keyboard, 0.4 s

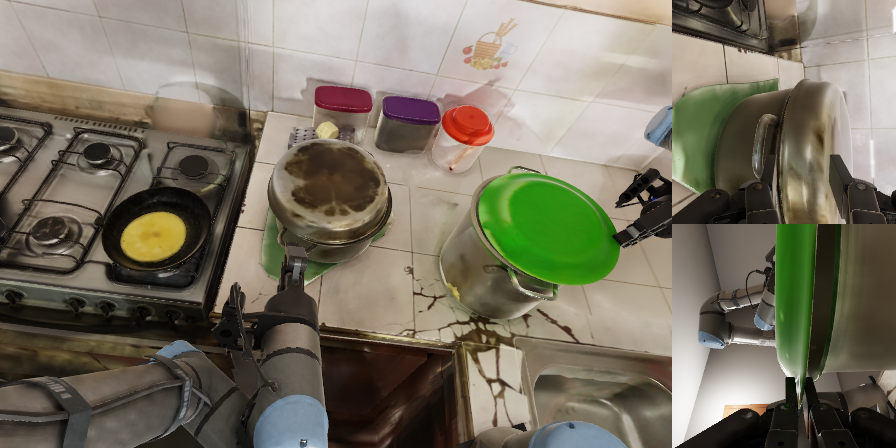R 587 528 382, -90 4 -43, 3 100 1, 6. L 0 575 327, -6 37 93, 11 -92 37, 37. Camera 751, 11 81 57, 99 -13 0

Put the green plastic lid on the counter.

R> r24 x6
